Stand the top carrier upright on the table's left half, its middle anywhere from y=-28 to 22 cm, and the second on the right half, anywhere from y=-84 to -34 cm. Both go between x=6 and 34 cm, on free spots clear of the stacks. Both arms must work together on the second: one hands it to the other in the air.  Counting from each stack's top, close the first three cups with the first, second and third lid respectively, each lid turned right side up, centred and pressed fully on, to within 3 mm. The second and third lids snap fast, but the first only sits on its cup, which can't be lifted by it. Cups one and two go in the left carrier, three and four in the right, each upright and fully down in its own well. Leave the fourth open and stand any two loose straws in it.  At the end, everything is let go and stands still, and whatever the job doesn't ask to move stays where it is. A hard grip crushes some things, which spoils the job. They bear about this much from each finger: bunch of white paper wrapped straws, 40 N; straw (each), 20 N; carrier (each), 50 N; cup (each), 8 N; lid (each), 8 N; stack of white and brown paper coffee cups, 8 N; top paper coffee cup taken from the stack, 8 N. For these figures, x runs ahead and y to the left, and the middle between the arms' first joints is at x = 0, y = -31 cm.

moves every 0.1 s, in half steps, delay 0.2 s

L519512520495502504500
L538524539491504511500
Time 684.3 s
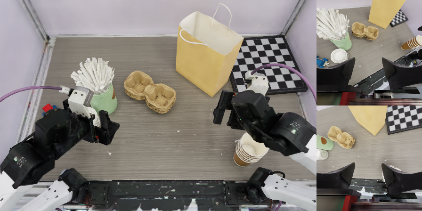C561 R554677345492562578598519495087 L460673337548542577588478457087

L538524539492504510500
L545526550492506510500
L547518556495508509500
L556516565497510510500
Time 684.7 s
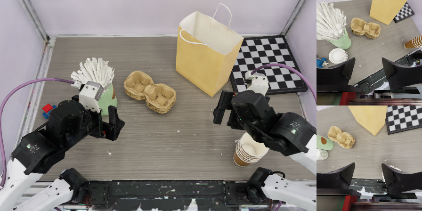C561 R554677345492562578598519495087 L464679342544552573589481459087

L560520574496510511468
L560512577497512510468
L559494579502512505476
L558482582504512505500
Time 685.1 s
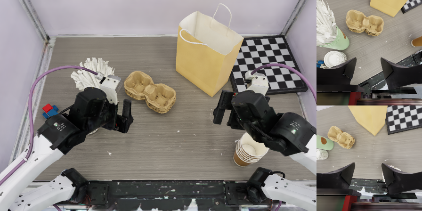C561 R554677345492562578598519495087 L472690351540565564590487458057

L557484587504512505500
L556494586501512507500
L550500587498512508500
L548502586497512510500
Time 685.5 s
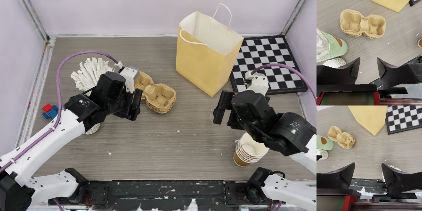C561 R554677345492562578598519495087 L479695362538572558589490455055

L546502587497512510500
L541506587497512510500
L536510584495514513500
L526512576492512514500
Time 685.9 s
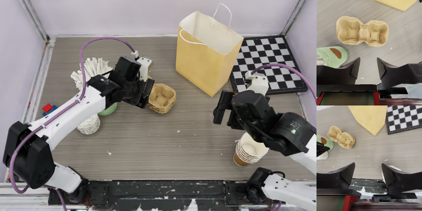C561 R554677345492562578598519495087 L486700374534578552587494451055

L518504554494512511500
L511500543495510509500
L507496533496510507500
L509494537496508507500
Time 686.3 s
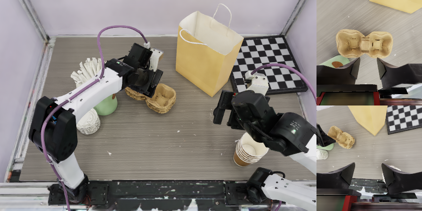C561 R554677345492562578598519495087 L490705384531583546586497448055

L508498534494506506500
L504498525495506504500
L503494520495506504500
L501488519498506504500
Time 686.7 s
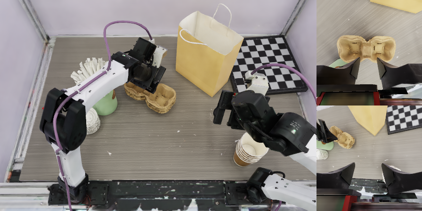C561 R554677345492562578598519495087 L491708390528586543584499447055

L503486520
L503488520499504502500
L502490517499504502500
L503488515
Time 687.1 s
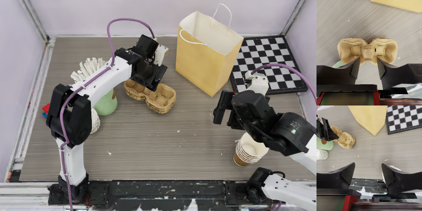C561 R554677345492562578598519495087 L492709392527587541584500445055

L501486510
L499482506
L499480506
L501480507
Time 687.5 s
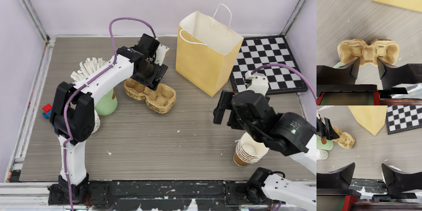C561 R554677345492562578598519495087 L492710393526588540583500445055

L502482505
L501488503
L501494498
hold
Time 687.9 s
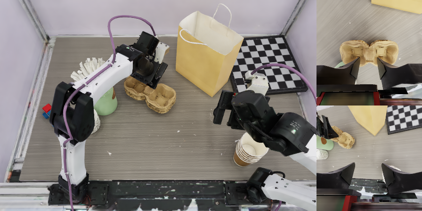C561 R554677345492562578598519495087 L492708394527587541583500444055

hold
hold
L501496503
hold
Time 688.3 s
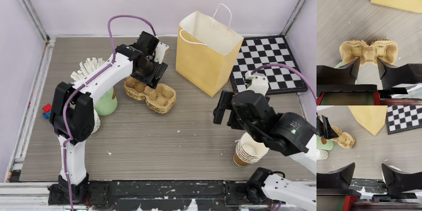C561 R554677345492562578598519495087 L492708394527587540583500444055

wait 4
L503510506
L508522511504498497500
L508536511
L509550509
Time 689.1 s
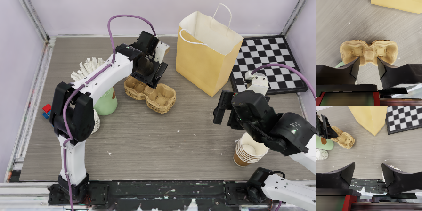C561 R554677345492562578598519495087 L492707394527587541583500444055

L502562501
L499564497496498503500
L499560497
L500556496496498503500
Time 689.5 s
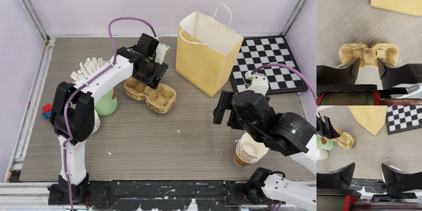C561 R554677345492562578598519495087 L493712395529586543583500444055

L497548494494498503500
L498540492494498503500
L497534494495498504500
L497528494
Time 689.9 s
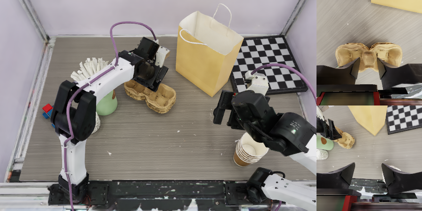C561 R554677345492562578598519495087 L493715395528586542583500444055

L497526494
L497528494
L497526494496498503460
L497522494496498503460
L499512497497498501470
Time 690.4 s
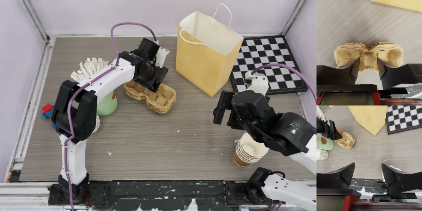C561 R554677345492562578598519495087 L493717395528587541583500444045

L501504498500498500491
L501504498500498500491
L499504497500498500491
hold
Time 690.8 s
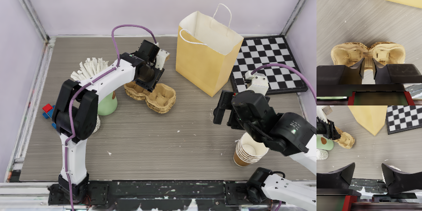C561 R554677345492562578598519495087 L493718394527587541583500444024

L496504498
L496502498
hold
L495494493496500503490
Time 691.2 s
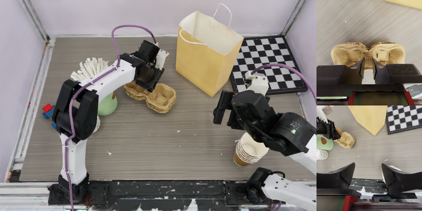C561 R554677345492562578598519495087 L493718395527587541583500445024

L492488489494500503490
L492468486494500503490
L490448485493500505490
L491426484493500505490
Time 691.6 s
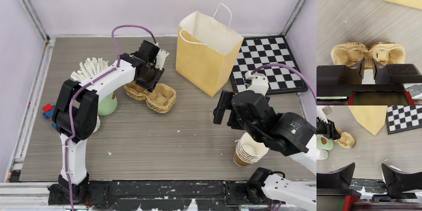C561 R554677345492562578598519495087 L493718395527587541583500445024

L494406490
L503388504503502499490
L507382513507502495490
L504408509506502497490
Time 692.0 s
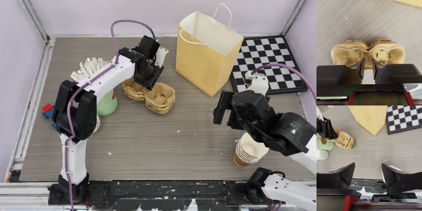C561 R554677345492562578598519495087 L492708394526589539584499445024

L501442503
L497472494
L498478495
L500476500
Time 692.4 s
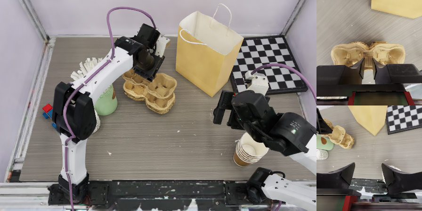C561 R554677345492562578598519495087 L492702394526588539584499445024

L503474504
L502474505
L502480505
L501490503
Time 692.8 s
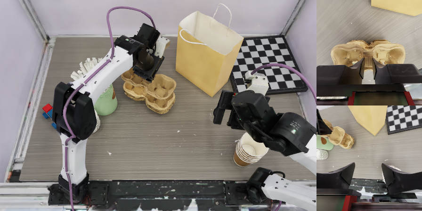C561 R554677345492562578598519495087 L492700394526588540584499445024

hold
hold
hold
hold
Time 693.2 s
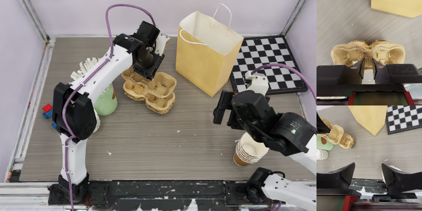C561 R554677345492562578598519495087 L492699394527588540584499445024

hold
L499500472501512498490
L499502444501522498490
L496506416501532498490
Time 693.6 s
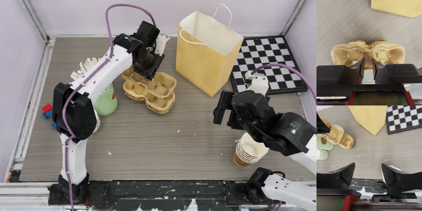C561 R554677345492562578598519495087 L492699394527588540583500445024

L500492397503540495490
L511478410508540490490
L512480413509542489490
L510492412508544490490
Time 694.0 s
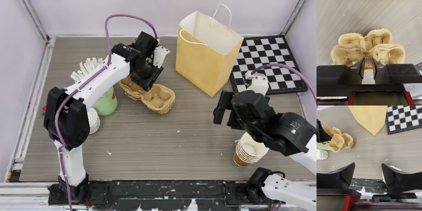C561 R554677345492562578598519495087 L490702381530590533574500433024

L506504419504540493490
L506506414501542494490
L509506414502546492490
L507508422501540494490
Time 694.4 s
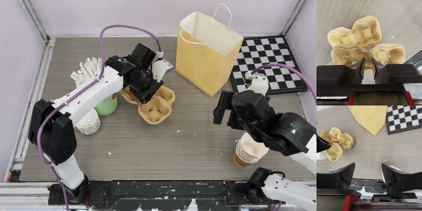C561 R554677345492562578598519495087 L490702370536589528561500420024

L506514414501544494490
L508516411502546492490
L504518422499538493490
L504520418499542493490
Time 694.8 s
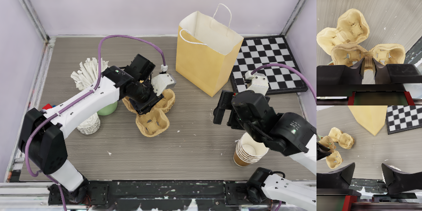C561 R554677345492562578598519495087 L490704359541589521544500410024

L507522417499546493490
L505524429498538495490
L507530426499542493490
L508532427500544491490
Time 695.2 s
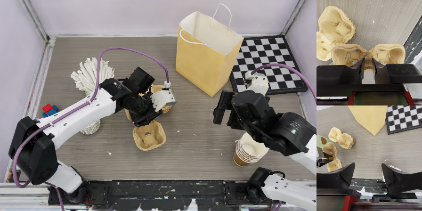C561 R554677345492562578598519495087 L490707348545589512526500403024

L509548430500542491490
L513554439501538489490
L513560464501526489490
L512564479501516489490
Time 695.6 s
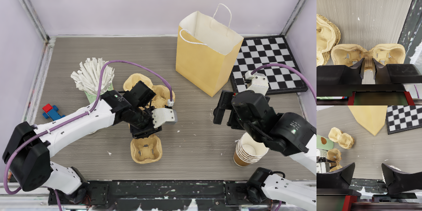C561 R554677345492562578598519495087 L490713339546588504508500400024

L510558485500508491490
L509556487498506492490
L506552485497504494490
L502550483495504497490
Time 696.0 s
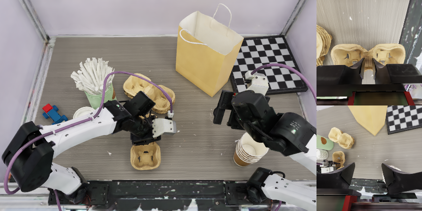C561 R554677345492562578598519495087 L491721338548588503503502400024

L499536481494504499490
L499526481494504499490
L499518481494504499532
L497518480494504499532
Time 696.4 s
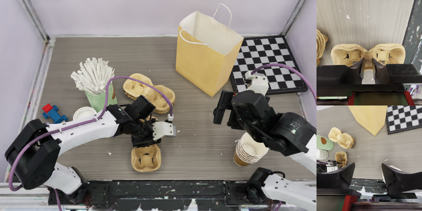C561 R554677345492562578598519495087 L491725338548588503503502400024

L496518477494504499527
L496518477492504498500
L495516479494504499500
L498506487
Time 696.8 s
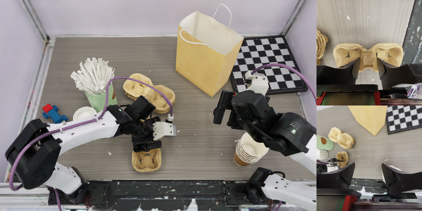C561 R554677345492562578598519495087 L491726337548587502502501400054

L503500495
hold
hold
L500474500
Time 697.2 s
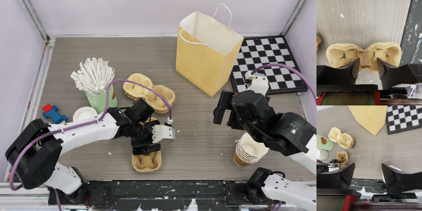C561 R554677345492562578598519495087 L491727335549587499501499400054

L497452501
L498430512500494500500
L504410530501488498500
L506418556501474498500
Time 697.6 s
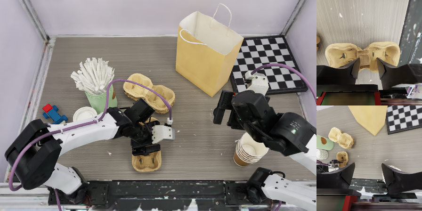C561 R554677345492562578598519495087 L491723335549587499501499400054

L497438571499464502500
L489462585495452504500
L488480596494446506500
L489490578496454507500
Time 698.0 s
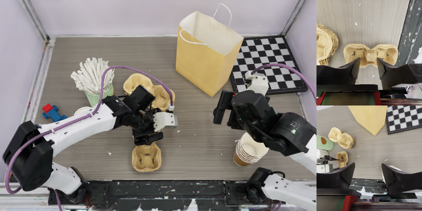C561 R554677345492562578598519495087 L493714343552585505510500401054

L491488582499454506500
L494482590502450505500
L495480584503456504500
L493482595503452504500
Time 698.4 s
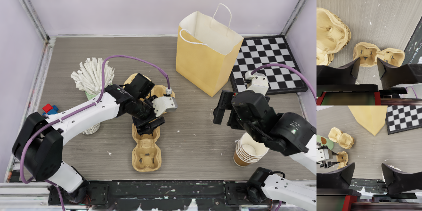C561 R554677345492562578598519495087 L493714353549587512528497404054

L492482596503450504500
L496482587503456504500
L492482594503450504500
L489482594503448504500
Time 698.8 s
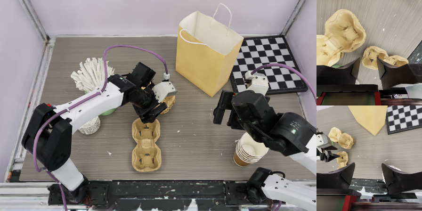C561 R554677345492562578598519495087 L494713365545587520546497411054

L489482585503454504500
L487482589503452504500
L485486581502454505500
L486484579502454505500
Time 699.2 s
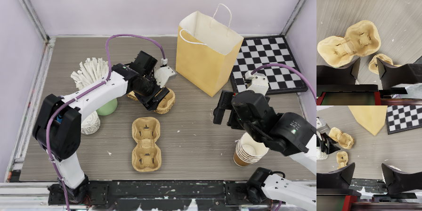C561 R554677345492562578598519495087 L494712377541587529562497421054

L484488562502462505500
L480488553502466505500
L481488547502470505500
L482486549502470505500
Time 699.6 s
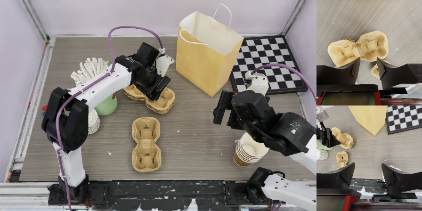C561 R554677345492562578598519495087 L495711384537587533571497429054

L482488549502472505500
L480490544502474505500
L479492539502476505500
L480492537502476505500
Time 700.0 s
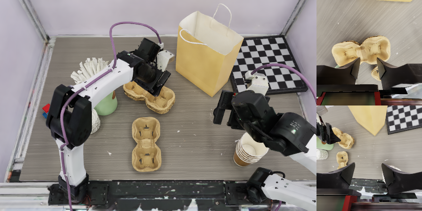C561 R554677345492562578598519495087 L495710388534587536576497435054

L481490538502476505500
L482490536504478505500
L481490531504480505500
L479492525504484505500
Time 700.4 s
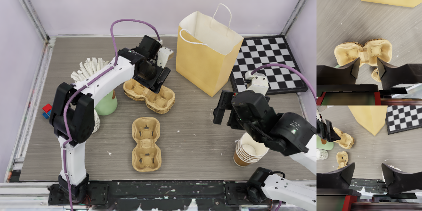C561 R554677345492562578598519495087 L496710391532587537579497439054

L480492523503486504500
L481492522503486504500
L481492522503486504500
L484492521504488505500
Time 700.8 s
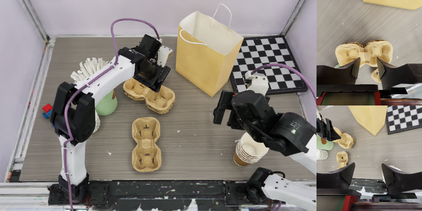C561 R554677345492562578598519495087 L495710392531587537580497440054

L485492519504488505500
L489496512503492504500
L493498505
hold
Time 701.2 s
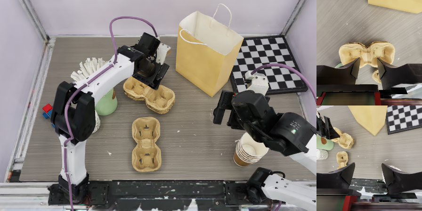C561 R554677345492562578598519495087 L493709394528587540583499444054

hold
hold
hold
hold
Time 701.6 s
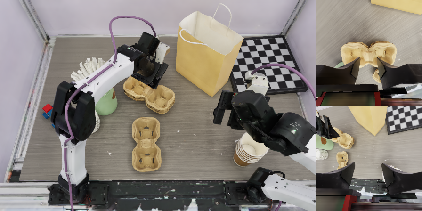C561 R554677345492562578598519495087 L493709394527587540583500445054

R494504494500490496500 L502510501501500498500
R486508488499480490500 L502522505504498497500
R478512481498468483500 L501538503
R471518475499458477500 L498552499
R468522471497452473500 L494556494
R469524469498450471500 L496548498
R471522470498450471500 L498540499501498498500
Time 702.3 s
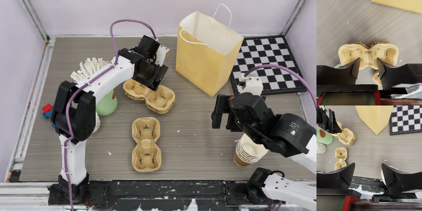C561 R551679342485563576599511511087 L492715394527587540584500445054

R469524469499450470500 L498534499
R469526469497450469500 L496528498
R469528469497450469500 L496526495
R471530470495450468500 L496522495
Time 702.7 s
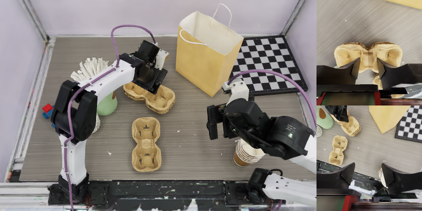C561 R546680338475565571594500533087 L492718394527587541584499446054

R472528468495450468500 L496518495
R473528467495448468460 L497518494
R473526467497448469460 L495518493
R473524467497448469460 L497514494497500501460
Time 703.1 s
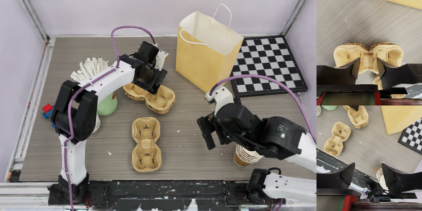C561 R541683334469570564584488553077 L492719394527587542584499446054

R472520468498448471486 L498506499499500502460
R470520467498448471490 L502500501500500500470
R470516467498448471500 L502500501500500500488
R470514467498448474500 L502500501500500500488
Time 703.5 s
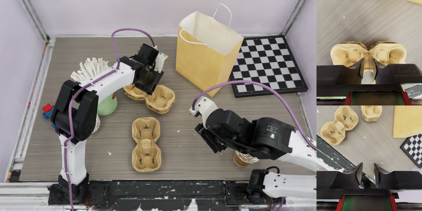C561 R537687330466576555566478572035 L492721393527587541584499446026

R470510467498448474500 L500500500500500500488
R467504468499448477500 L497492496499500502490
R467502468499448477500 L494482490495500504490
R467502468498448478500 L492460489495500504490
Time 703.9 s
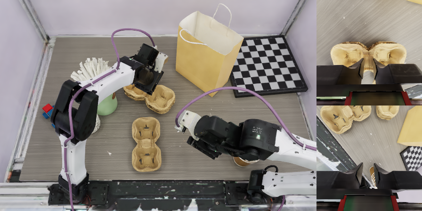C561 R533692325466582545544472585035 L492721393527587541584499446026

R470502467496448477500 L492438486493500505490
R468502466496448477500 L498412492496502503490
R468504466497448476500 L503398495500504500490
R478500474498460483500 L511406483503510499490
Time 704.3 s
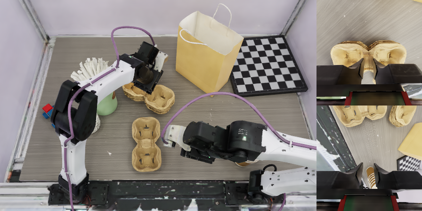C561 R529694321467587536519469593035 L491716393525589539584500446026

R488496484499474490500 L519418469503518499490
R496490491499486497500 L534440443501530498490
R497486494499492502500 L548446426503542499490
R495486493499494502500 L562448413505552496490
